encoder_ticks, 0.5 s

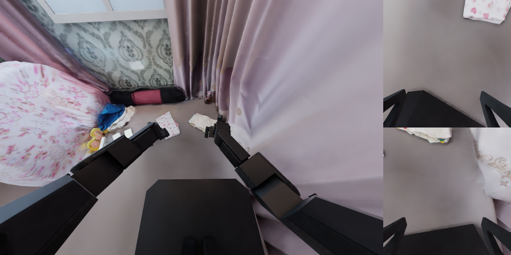R joints -16 6 33 -76 -17 -41 71, 536 -126 362, 25 -5 -97, -18 -98 0, 99. L joints 30 -21 -50 59 71 57 -48, 540 253 301, 5 6 -100, 58 -82 -2, 99. Torso joints 220. Base. Camera 221 24 972, 53 1 -85, -1 -100 -1
1861,2118,2428,1188,1854,1583,2853,99,2386,1811,1475,2717,2854,2696,1505,99,220,0,0,2048

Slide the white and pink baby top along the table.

1861,2118,2428,1188,1854,1583,2853,100,2386,1811,1475,2717,2854,2696,1505,99,220,24,5,2039
